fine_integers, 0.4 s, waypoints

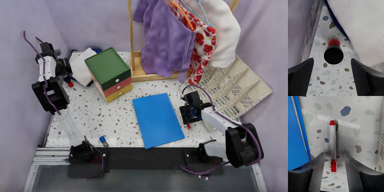R 199 -245 16, 30 8 -95, 25 -97 0, 40. L 455 504 102, 38 14 -91, 35 -94 0, 73. Camera -167 11 968, 49 0 -87, 0 -100 0
19920,-24521,1613,-30363,-3919,-4889,4043,45494,50369,10189,-29533,-5336,-6277,7288

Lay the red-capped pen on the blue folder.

20718,-24118,1813,-30093,-4298,-5657,0,45295,50168,8189,-29465,-5419,-6426,7236
